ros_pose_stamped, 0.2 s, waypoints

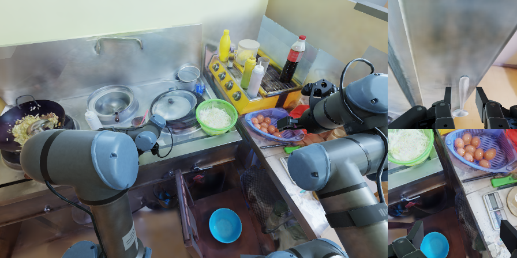R 376 -358 373, 49 2 -87, 0 -100 -3, 88. L 432 326 8, -32 59 -74, -88 -47 0, 30. Camera -72 -43 859, 67 3 -74, 5 -100 0
right_pose: {position: {x: 0.3764, y: -0.3577, z: 0.3731}, orientation: {x: -0.968, y: 0.006, z: -0.251, w: 0.013}}
right_gripper: {position: 0.0876}
left_pose: {position: {x: 0.4317, y: 0.3260, z: 0.0076}, orientation: {x: -0.801, y: 0.479, z: 0.308, w: 0.185}}
left_gripper: {position: 0.0302}

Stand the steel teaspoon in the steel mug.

left_pose: {position: {x: 0.4309, y: 0.3263, z: 0.0056}, orientation: {x: -0.801, y: 0.479, z: 0.309, w: 0.185}}
left_gripper: {position: 0.0299}
